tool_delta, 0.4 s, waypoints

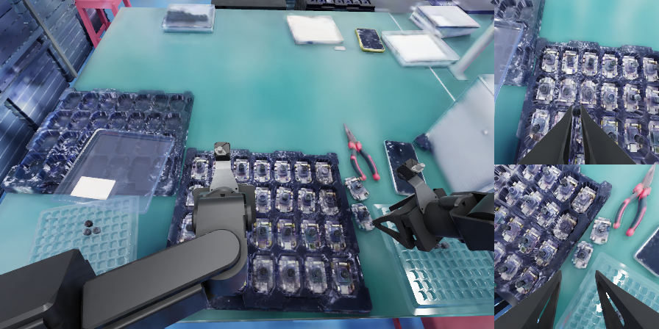R 292 437 171, -29 88 37, 83 5 55, 51. L -29 436 210, -3 82 58, 100 -1 7, 12. Camera 518, 2 83 56, 100 -3 0

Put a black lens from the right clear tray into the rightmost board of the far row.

R449551470507501481501 L514556509500500502494
